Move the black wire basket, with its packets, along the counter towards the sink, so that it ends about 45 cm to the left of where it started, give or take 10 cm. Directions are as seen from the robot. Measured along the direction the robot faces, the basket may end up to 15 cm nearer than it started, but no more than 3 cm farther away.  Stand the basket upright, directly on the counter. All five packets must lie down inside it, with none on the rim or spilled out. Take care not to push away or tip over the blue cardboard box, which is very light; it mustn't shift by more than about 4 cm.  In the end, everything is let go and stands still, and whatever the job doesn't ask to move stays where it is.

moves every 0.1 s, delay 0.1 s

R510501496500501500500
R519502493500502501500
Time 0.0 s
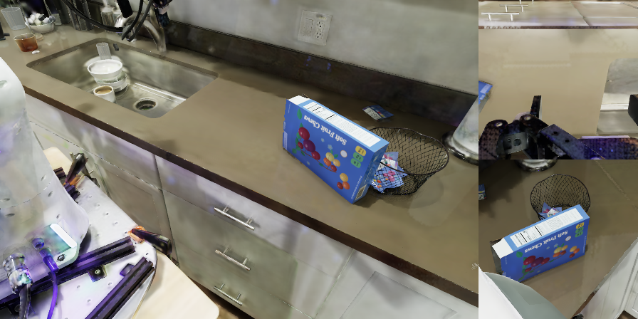C543 R455547399511598518414500551088e375479290

R533503488501504501500
R545503484501505501500
R546502484501504501500
R548502483500505501500
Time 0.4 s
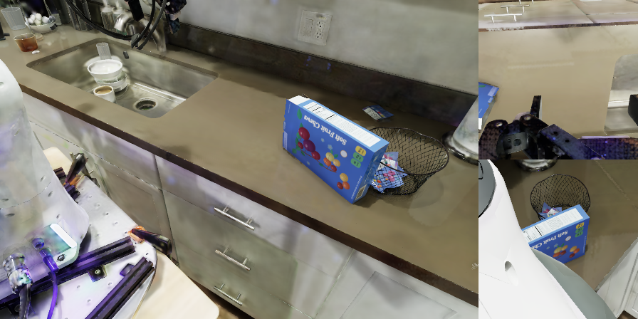C543 R462548396510598519417497555088e376477292

R550502483500506501500
R552502483500506501500
R541502487500504501500
R541502487500505501500
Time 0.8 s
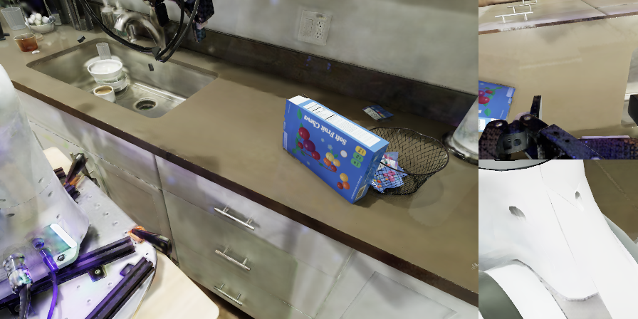C543 R475549391509597521421494561088e379473297

R544503486500506501500
R549503483500507501500
R540502485499505501500
R542503485499505501500
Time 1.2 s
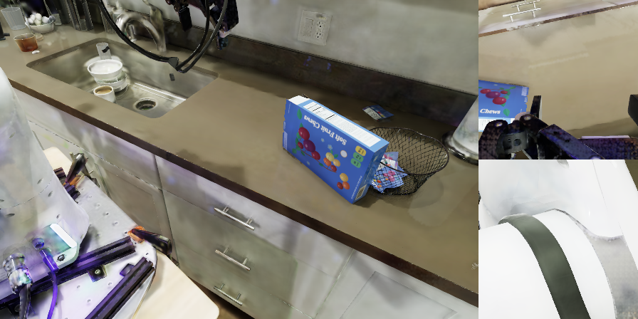C543 R487550386508597522426491567088e384468303

R545503485500506501500
R550504483500508502500
R541504485500506501500
R542504486500507502500
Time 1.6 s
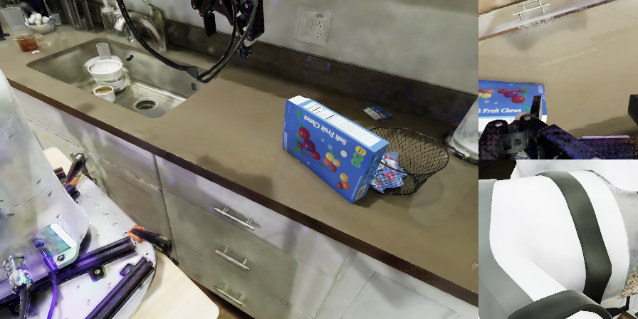C543 R498551382507597522432489572088e390465308

R543505487501507502500
R548505485502509503500
R539504489502507503500
R541505489502507503500
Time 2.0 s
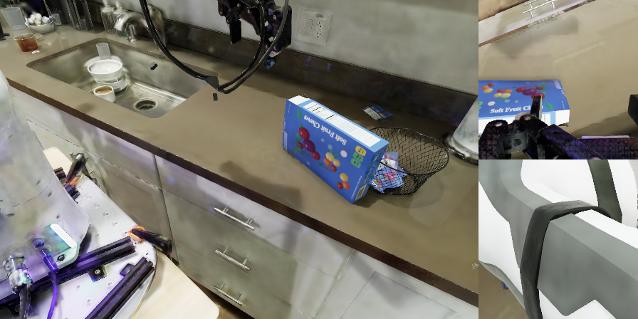C543 R508553378507597523438486578088e397462313

R543505489502508503500
R548506487502509503500
R540505490502507502500
R542506490502507503500
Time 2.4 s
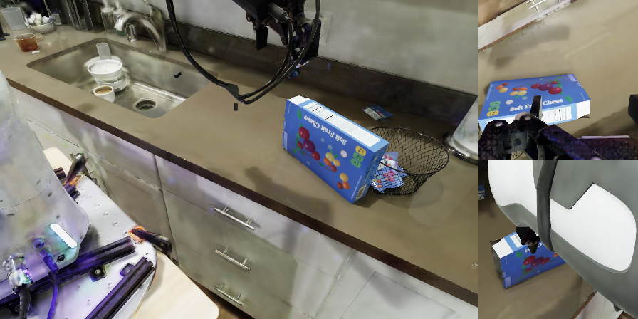C543 R519555374506597524446483583088e405460319

R544506490502508503500
R549507488502509503500
R539506491502507502500
R541507492502507503500
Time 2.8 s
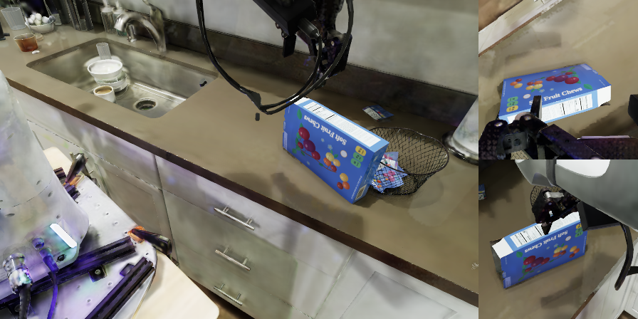C543 R529556370506597526454480586088e413459325

R542508492502507503500
R548509489502508504500
R538507492501506503500
R539509491501506504500
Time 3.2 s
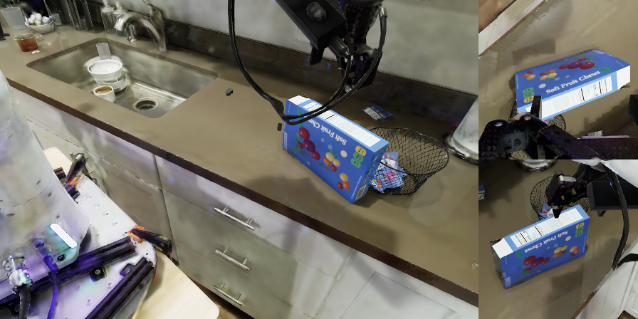C543 R541559366506596527464477590088e423460333

R540509492501507504500
R545510489502508505500
R536508490502505504500
R538511489501505504500
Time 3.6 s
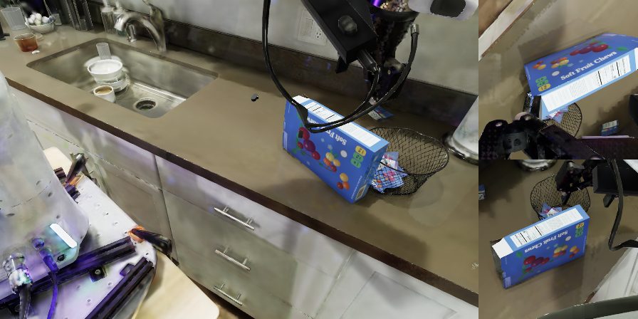C543 R550562364506596529472474592088e432462339

R541512490502506504500
R546513489502507504500
R537511491502505503500
R538514492501504503500
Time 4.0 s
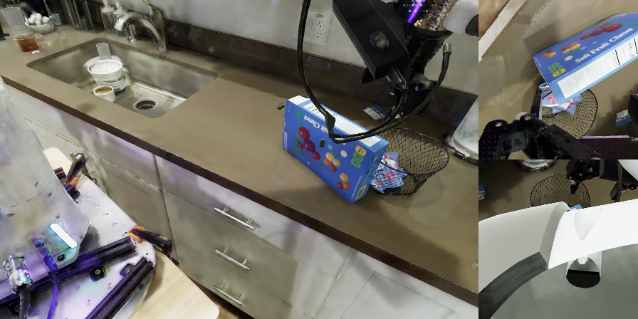C543 R562565360506595530481472594088e443467346

R540515493502505504500
R544517493503506504500
R536514495502504503500
R537518495502504503500
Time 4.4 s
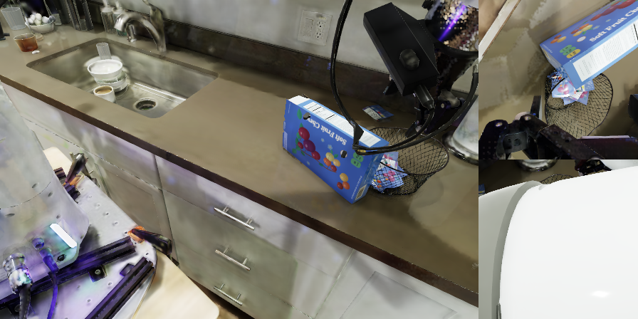C543 R573570357506595530487470595088e453474350

R538520498502505504500
R543523498503506504500
R534518498503505503500
R534523499502504503500
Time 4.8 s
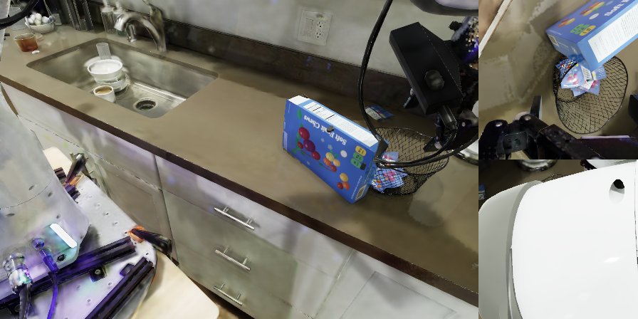C543 R581575356506595531492469595088e462481351

R534527502502504503500
R533526503503504503500
R529528505503503503500
R524527505502502503500
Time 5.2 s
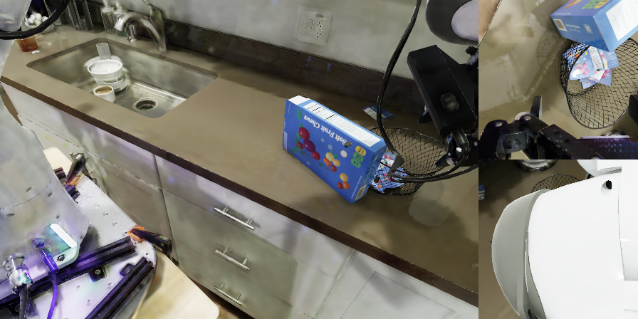C543 R590584355506595532496469595088e471490351

R519524506502501502500
R514518507
R511514507
R508510507
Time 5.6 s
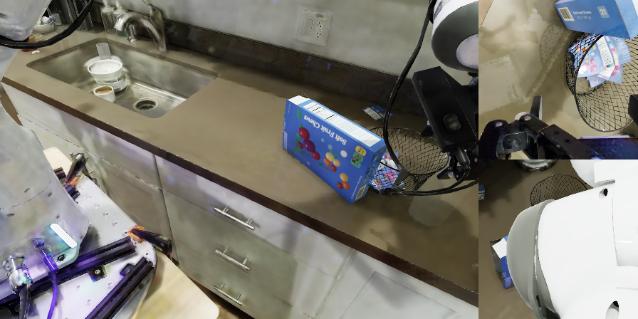C543 R594590355505595531497469595088e475496351

R507508506
R506508506
R506508505
R505508505
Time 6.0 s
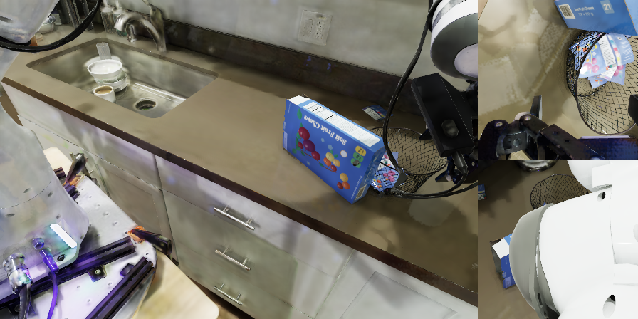C543 R595593357504595531497469595088e477499351

R505509505
R505506504
R505504503
R505501503
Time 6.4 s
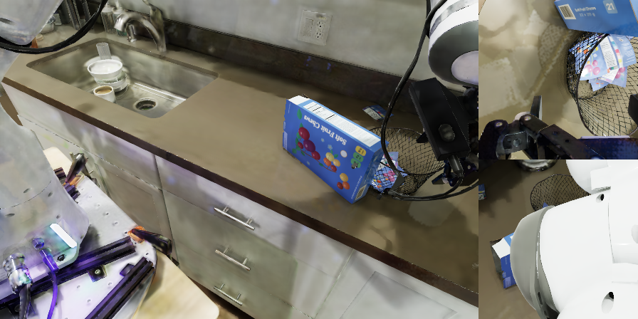C543 R595595357503595531497469595088e478500352

R505500503
R505500503
R505500502
R505501501
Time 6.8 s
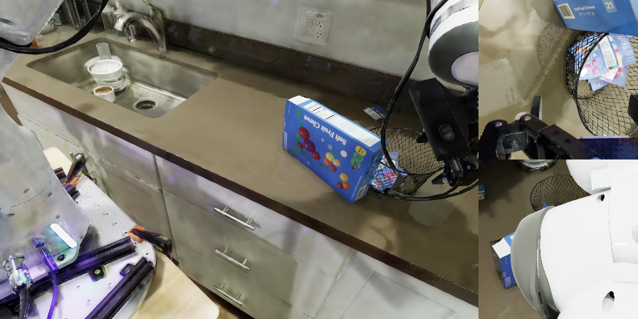C543 R596595358504595532497468595088e478500351

R503501501
R502501501
hold
hold
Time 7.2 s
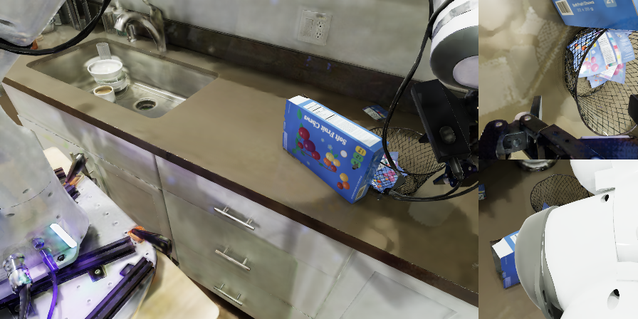C543 R597596358504594533498467594088e478501351

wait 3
R501508502
R503517504
R505528507
R507537509
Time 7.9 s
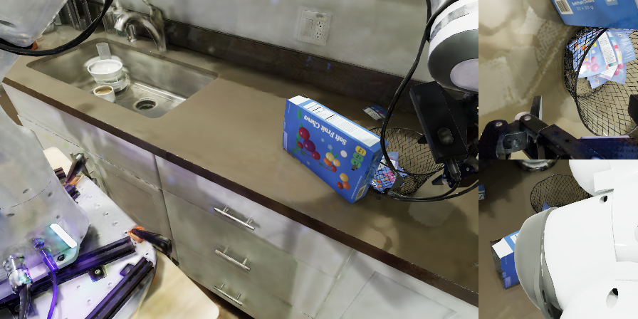C543 R597598359504594533498467594088e479502351

R508539510
R508539509
R507531508
R506523506
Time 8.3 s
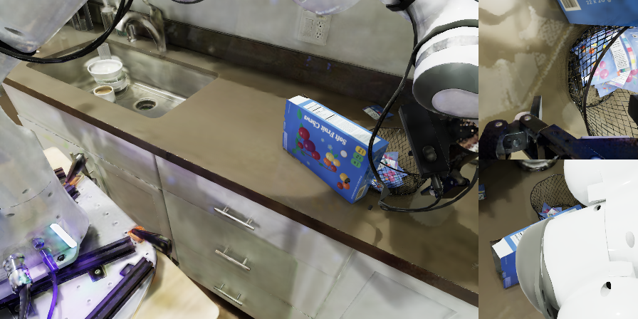C543 R598609362504594533498467594088e482508352

R505514504
R504507503
R503502501500500500460
R502500500500500500460
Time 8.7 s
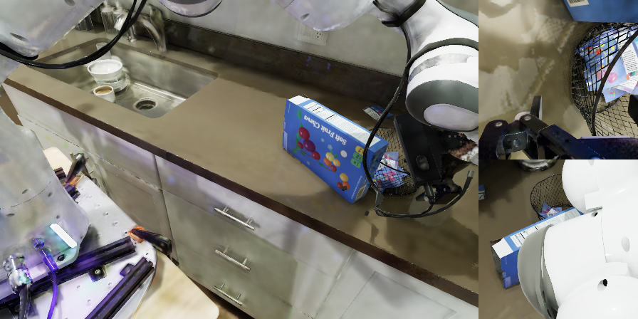C543 R599614363504594533498467594087e483512352

R501499500500500500460
R500500500500500500460
R500500500500500500460
R500500500500500500460
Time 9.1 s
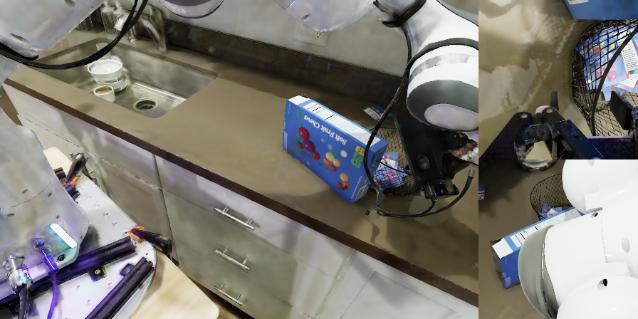C543 R600614363504594533498467594053e483512352

R500500500500500500460
R500500500500500500461
R500500500500500500470
R500500500500500500479
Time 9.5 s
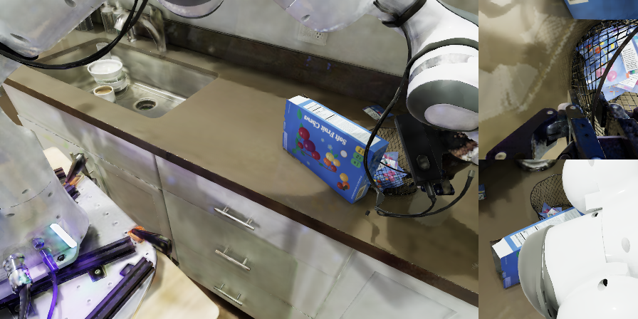C543 R600614363504594533498467594017e483512352

R500500500500500500488
hold
hold
hold
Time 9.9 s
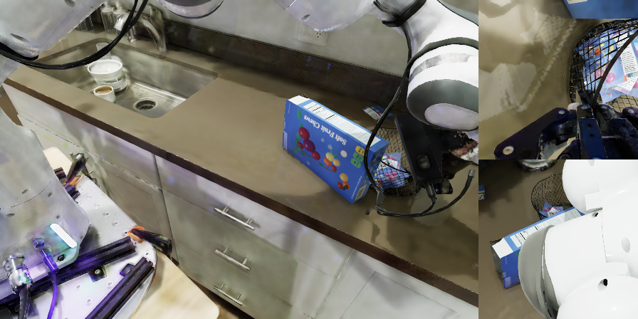C543 R600614364504594533498467594004e483512352

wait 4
R500497499
R500493500
R501484501
R503476503
R504468504
R504462505
R501463505
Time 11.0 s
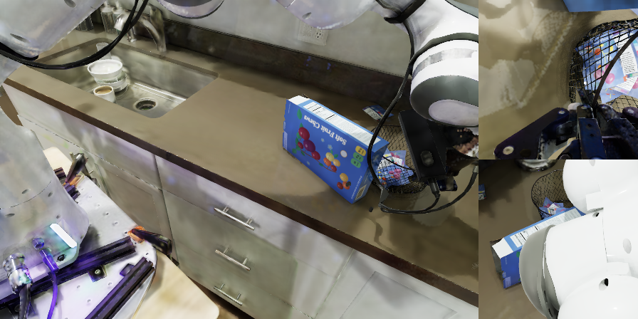C543 R602610364506594533499467594004e483512352

R499466504
R496474502
R494481501
R493485500500498502496
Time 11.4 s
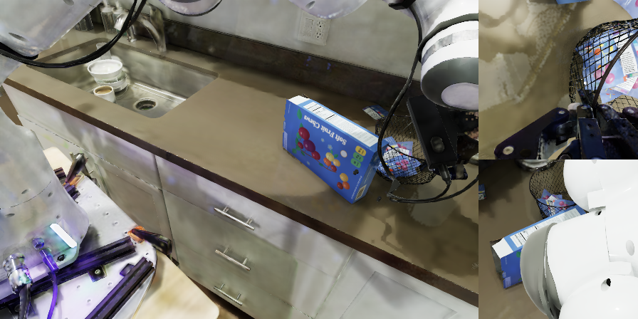C543 R604605365507594533499467594004e483511351

R493486500500498502496
R493486500500498502496
R493486500500498502496
R494487500
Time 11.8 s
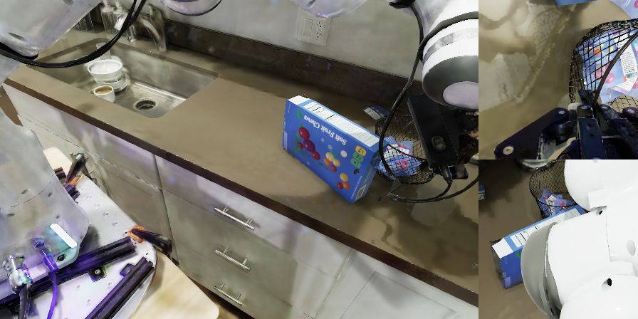C543 R603605365506594533499467594004e483511351

R496490500
R497495500
hold
R498503500
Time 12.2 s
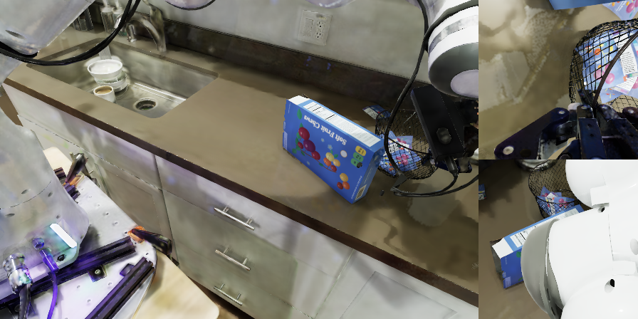C543 R602601365504594534497466594004e482509351

R499504500
R499503500
R499503500
R500502500
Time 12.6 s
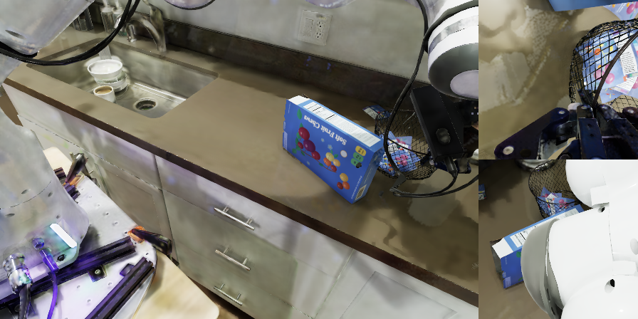C543 R602602365504594534498466594004e482509351

hold
hold
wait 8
R500491505
R498482509
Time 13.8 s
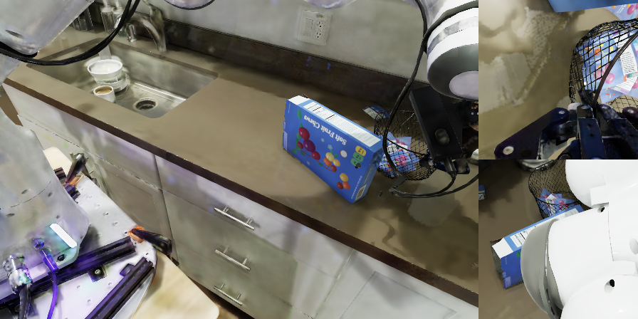C543 R602602365504594534498467594004e482509351

R492466517
R487452522
R478442526
R470437528
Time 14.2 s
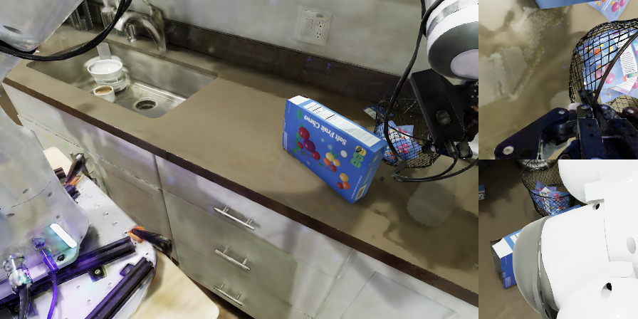C543 R602592372506594533497467594004e479504353

R460438529
R453440530500500503496
R446446531500500504496
R442451531500500504496
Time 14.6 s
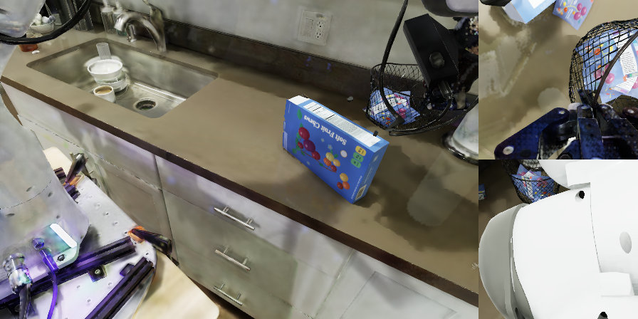C543 R595575381507594533497467594004e471493356

R443461528500500503496
R446468524
R450474520
R454479518
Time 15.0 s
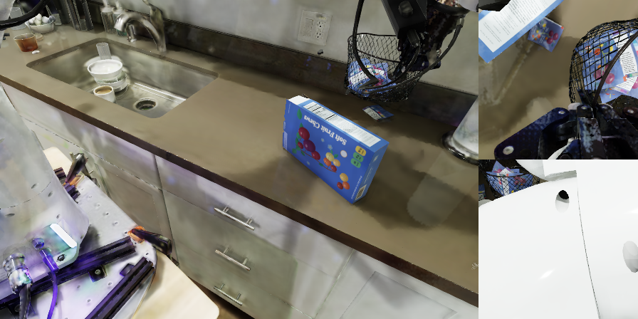C543 R581563392504594533496468595004e460481358

R455481519
R456482519
R455484520
R455486520
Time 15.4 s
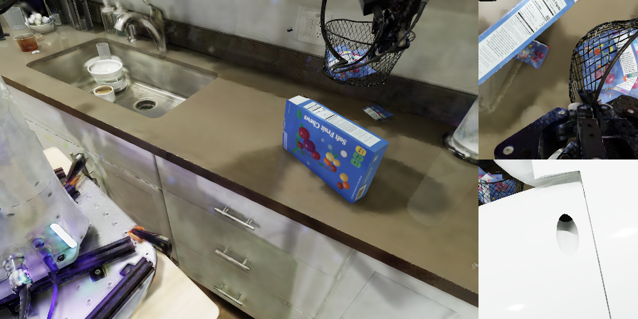C543 R567558401503595532496468595004e449473357

R455488520
R455492520
R455495520
R455497520
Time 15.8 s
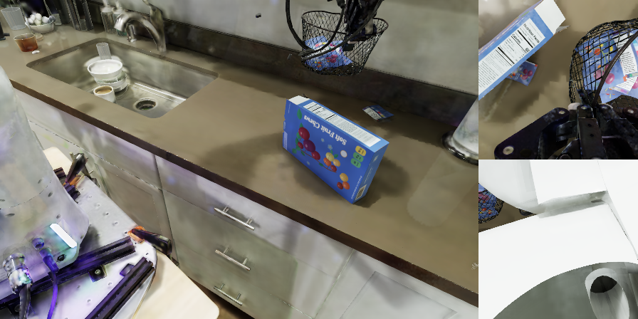C543 R556557408503595532497468595004e441468355

R456500519
R456503518
R457505517
R459509515
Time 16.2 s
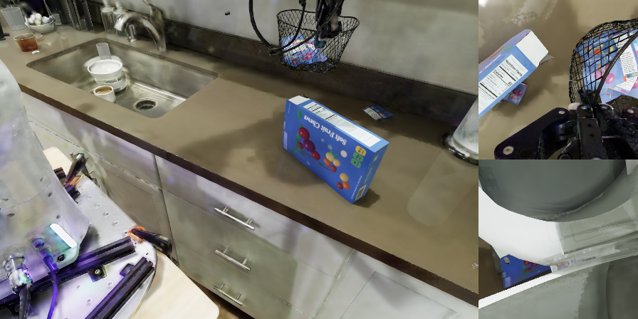C543 R543559416503595532496468595004e434464352

R460512514
R462514513
R464518511
R467520510
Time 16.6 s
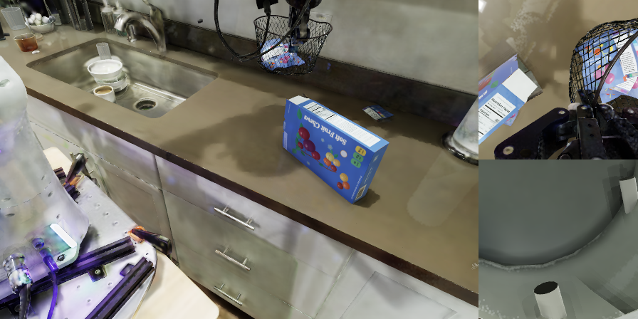C543 R529567423503595532496468595004e428462349

R469522509
R472525508502502499496
R474528508502503499496
R476529508503503500496
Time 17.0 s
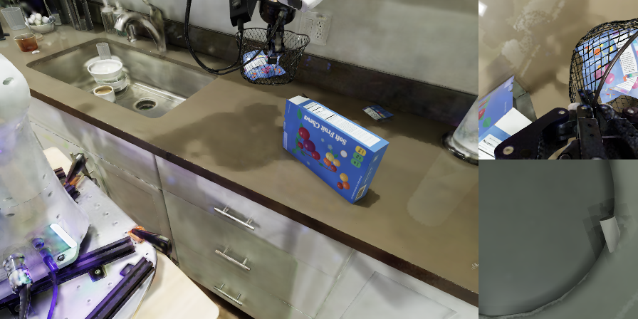C543 R519575426503595531495469595004e426462349

R479531507503503500496
R483534507503503500496
R486537506502502499496
R490541505
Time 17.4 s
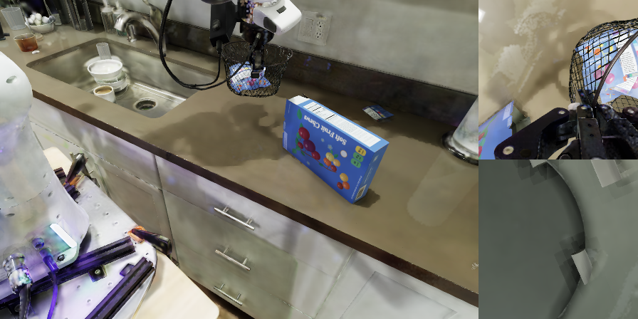C543 R510586428503595532497468595004e426462351

R493543504
R498537503
R502535503
R505531503
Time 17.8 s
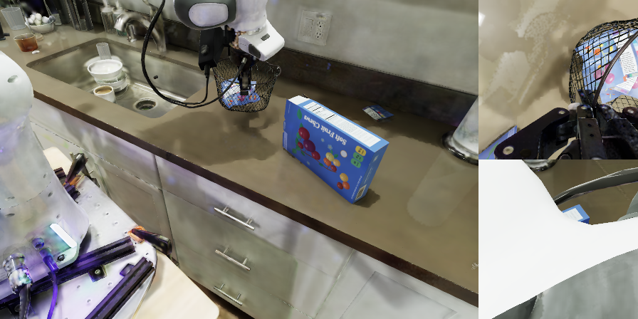C543 R504601428503595531498469595004e428465358

R507525503
R508522502
R510518502
R512515503
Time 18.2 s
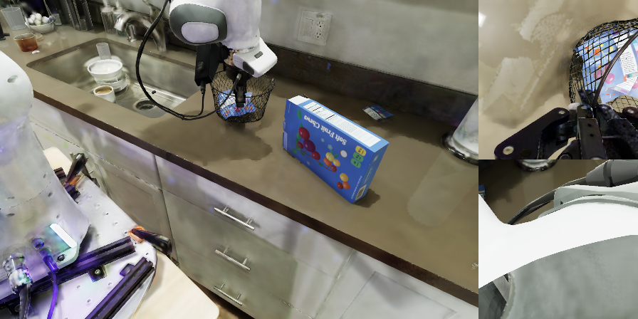C543 R502609428503595531498469595004e431467363

R514510503
R515508504503501499496
R516507506503501499496
R516507506503501499496
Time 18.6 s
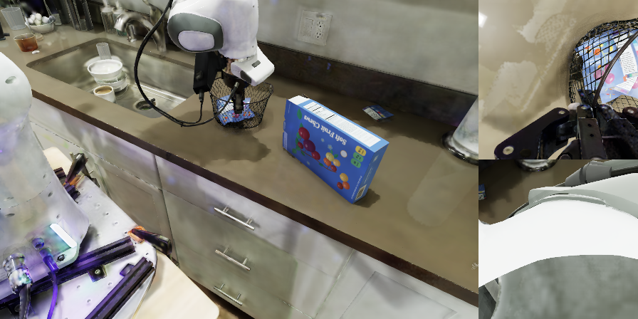C543 R501612427503595531497469595004e432468365

R516505506
R516505506
R515506506
R515506505
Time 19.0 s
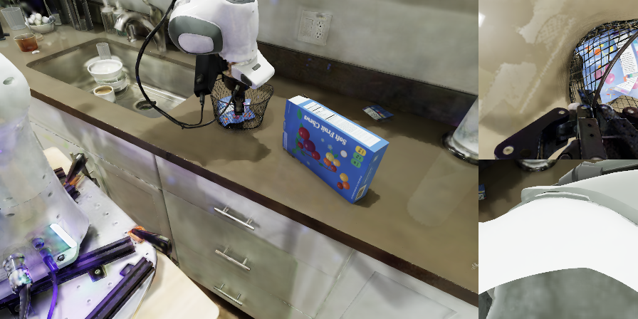C543 R501614427503595532497468595004e433469366

R514506505
R514505504
R513505503
R513505503
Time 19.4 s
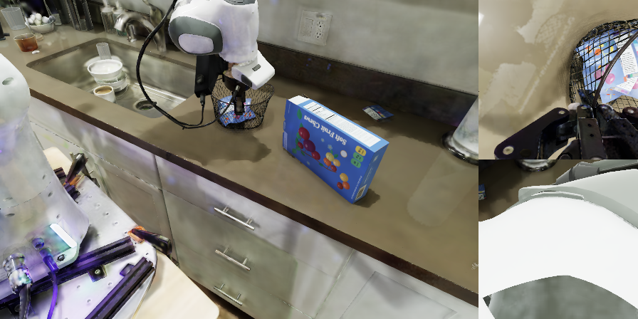C543 R502614428504595532497468595004e433470367

R513505503
R512504503
R509504502
R504503501
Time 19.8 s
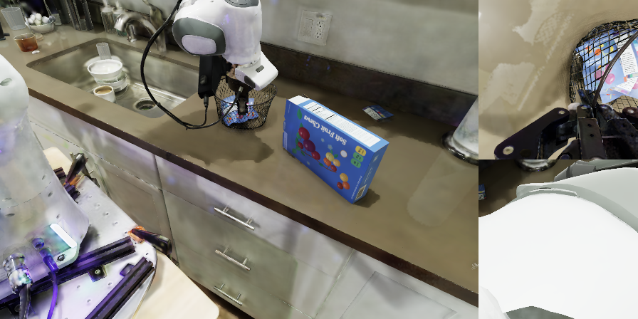C543 R504614428504594533498467594004e435470368

R500503500
R498503499
R497503498
R497503498
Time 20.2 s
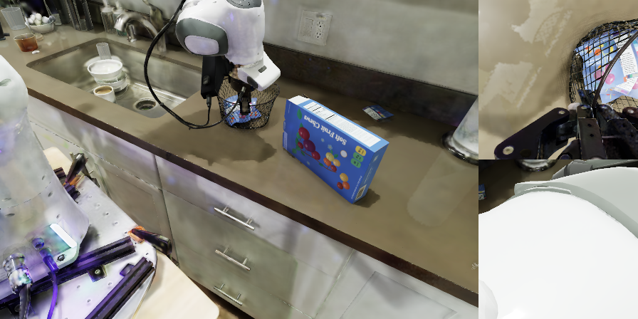C543 R506614429505594534498466594004e435471368

R497503498
R497503498499500501527
R497503498499500501527
R497502498499500501526
R498499500500500500517
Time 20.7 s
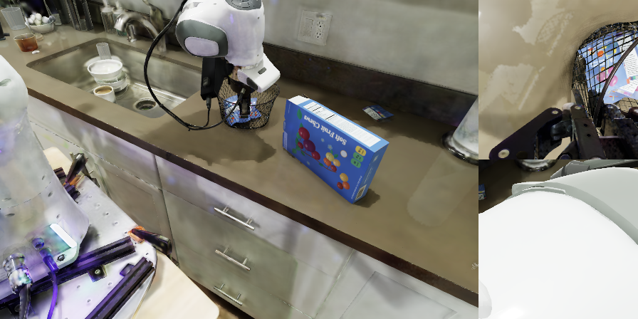C543 R505616428504595532498468595022e436471369

R499494502501500500508
R500492503
R500493503
R499493502
